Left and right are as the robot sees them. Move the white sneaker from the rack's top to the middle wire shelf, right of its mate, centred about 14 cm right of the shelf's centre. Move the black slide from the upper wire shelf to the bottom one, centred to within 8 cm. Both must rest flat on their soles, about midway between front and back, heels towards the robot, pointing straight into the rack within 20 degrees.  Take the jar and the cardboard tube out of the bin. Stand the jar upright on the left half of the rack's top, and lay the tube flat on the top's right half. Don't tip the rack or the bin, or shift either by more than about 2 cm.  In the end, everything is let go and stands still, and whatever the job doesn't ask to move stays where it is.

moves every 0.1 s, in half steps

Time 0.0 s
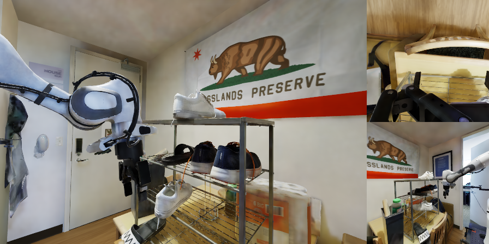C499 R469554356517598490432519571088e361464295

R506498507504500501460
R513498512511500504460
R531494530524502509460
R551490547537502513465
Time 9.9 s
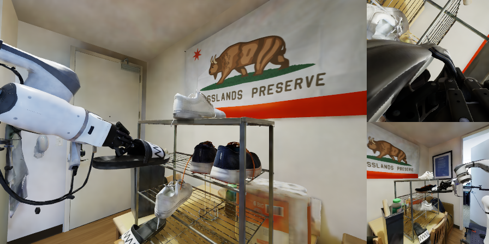C499 R457518391544534583465421550009e358477261

R487498486
R490496490
R494496493
hold
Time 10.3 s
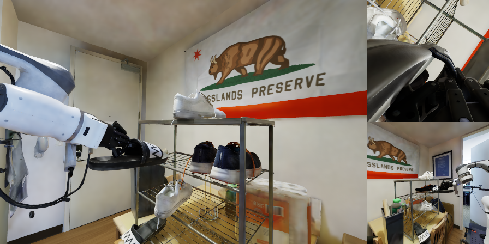C499 R455517389543532585464420548009e357479257

hold
R503502504
R505504505
R505504503
R505502503
R505502503
R505502503
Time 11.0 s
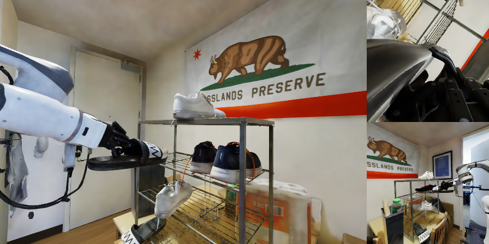C499 R455517389543532585464420548009e357479257

R505502503
R505500503
R504496501
R504494501
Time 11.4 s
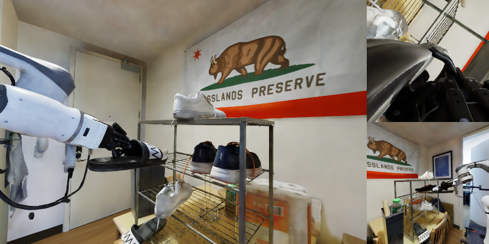C499 R455518389543532584464421549009e357479258

R504494501
R502496502
R502498500
hold
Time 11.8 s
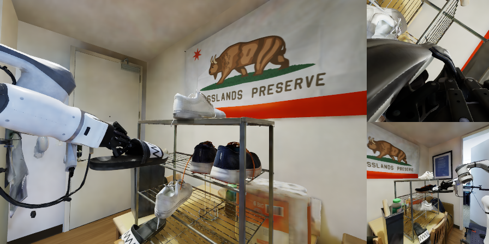C499 R456517389543532584463421549009e358479258

hold
hold
R499510494
R498520488498502500491
R492548471492506500491
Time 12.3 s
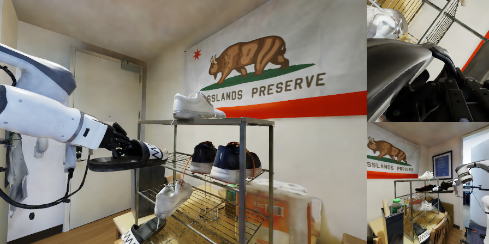C499 R456518389544532584464421549009e357478258

R489574457486508501491
R479614437480510500491
R469640421473512499491
R465658411471514500491
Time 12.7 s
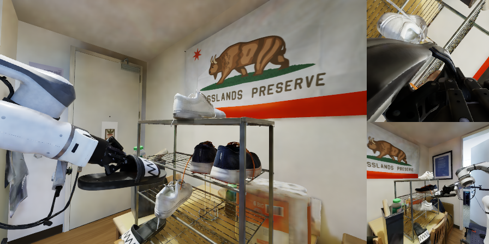C499 R454534381547541578468425559009e353478260

R466664405469514498491
R481666418471510498491e404482598
R499668435473504497491e432462635
R525658464477498497491
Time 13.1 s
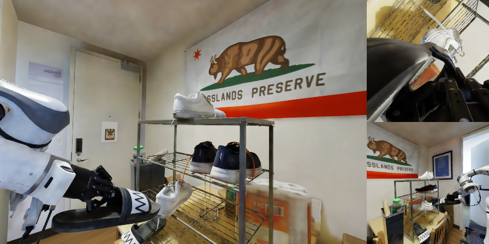C499 R451557370552550569471435570009e342476272

R546648486481494498491
R564632515486488501491
R576622533488484502491
R588608551491482504491
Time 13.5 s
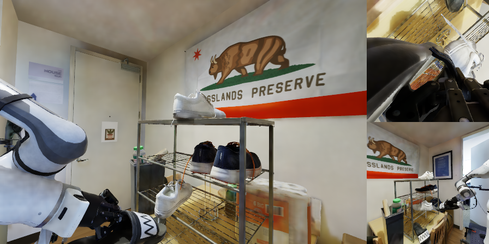C499 R458574371549554569465440572009e351467293

R595602562493480504491
R598600570495480505491
R597598572497478505491
R596598570497478505491
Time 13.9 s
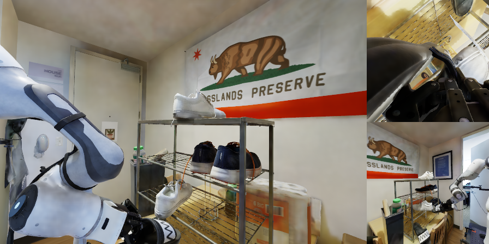C499 R472585381542555572458441569009e376464308

R593598566497476505491
R591596565499476504491
R591594565499474504491
R589592565498474502491
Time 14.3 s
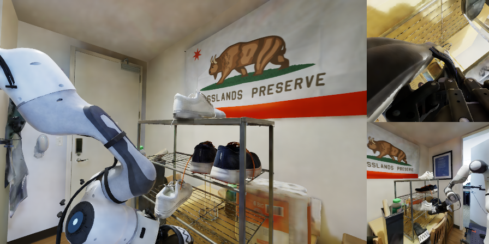C499 R485597390534556575451442565009e398470318

R587592566498474502491
R586590568501474504491
R584588568501474504491
R574580571507480503491
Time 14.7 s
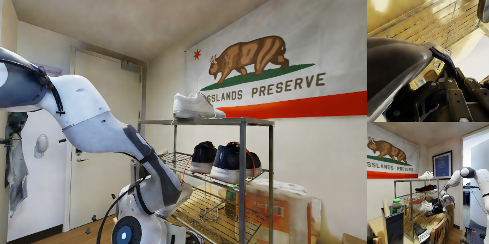C499 R499609400526557578442445560009e415481325

R564570571513484501491
R538550568520492498491
R521534561525496493491
R509520553531500490491
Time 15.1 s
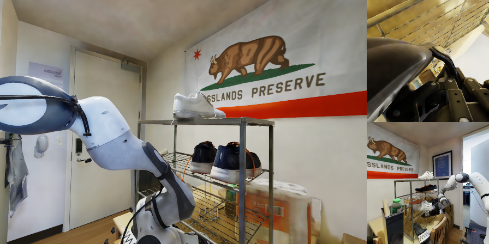C499 R506617409525549583438442553009e425491330

R500510551534502487491
R501508553534508489491
R504508556533512491491
R508514558529516500491
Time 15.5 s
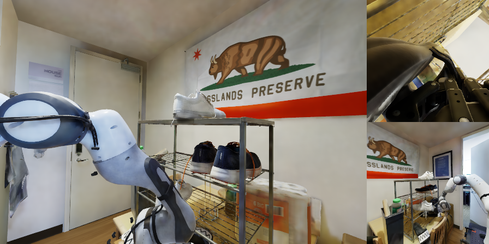C499 R508619416533535588436440548009e430497332

R512516557526518505491
R515518554521518512491
R516520550517520515491
R516522550516520517491
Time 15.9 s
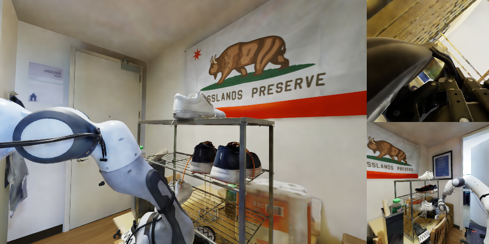C499 R512622422542528586444433549009e433504335

R516524548514520518491
R514528548510520518491
R514530548508520521491
R509526545508516519491
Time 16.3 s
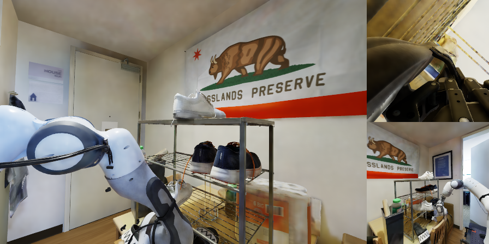C499 R516626428550527582454428551009e435509337

R506520540508514517491
R502516530507510513491
R498510521504506511491
R493506516504502509491
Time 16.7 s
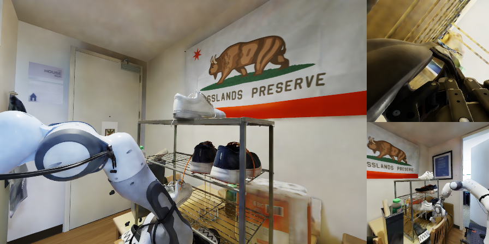C499 R518628431554527580459425552009e435512340

R490506512502500510491
R488504513502500510491
R486504511502500510491
R486504511502500510491
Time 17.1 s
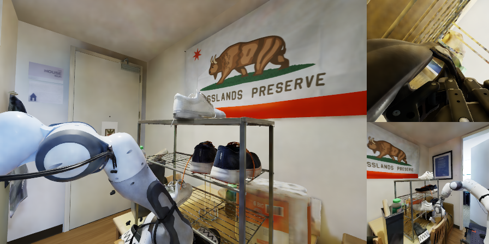C499 R518628431554527580460425553009e435512340

R486504509504500507491
R487504507504498507491
R489504504501498506491
R490506502
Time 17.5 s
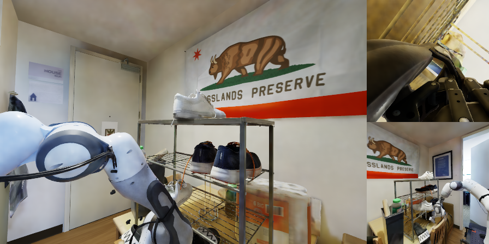C499 R518628432554527580462423552009e435512340

R490506502
R492504500
R492504500
R492504500500498502521
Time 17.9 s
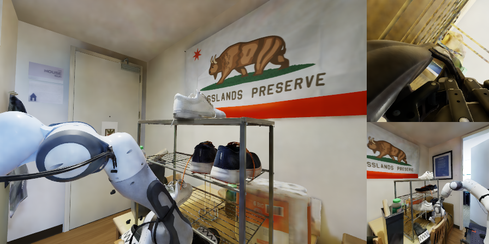C499 R518628432554528580463423552009e435512340

R492504500500498502521
R492504500500498502521
R494502499500498500519
R503496495499500496509
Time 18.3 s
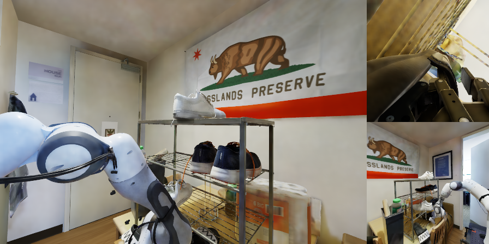C499 R515629434552529581464422551030e436513340

R509492492
R511492492
R511492492
R509492492
R507492494
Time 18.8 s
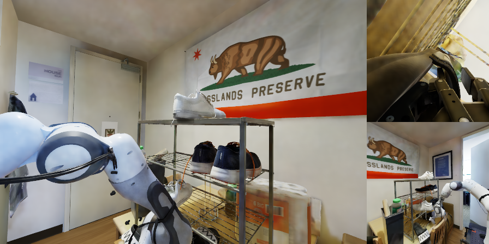C499 R516630433552529580464422551030e436513340

R505492497
R504492499
R500492502
R498494502
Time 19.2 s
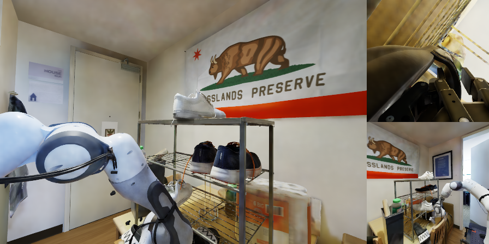C499 R517629432553528580463423552030e436513340

R496496503
R496498501
R496500501
R496500501
R496500501
hold
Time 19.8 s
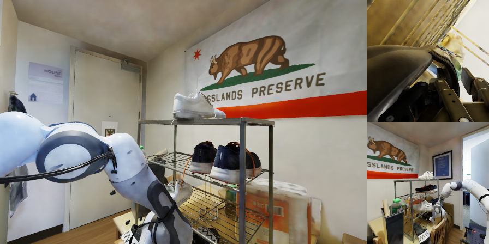C499 R517629433552528580462423551030e436513340

hold
hold
hold
hold
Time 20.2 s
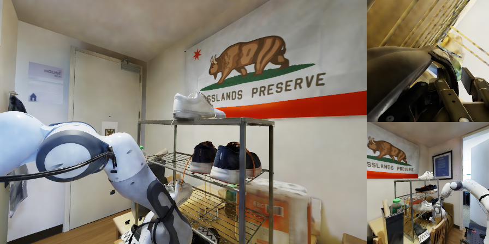C499 R516628433553528580462423551030e435512340

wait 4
R494496491
R488492482
R479484468500498498500
R472478455497496496500
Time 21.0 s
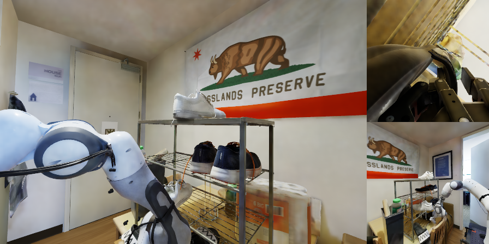C499 R515628430553528580462423552030e435510339

R476476454494486491500
R479476459489478486500
R485478466488470480500
R488480472485466479500e504480471
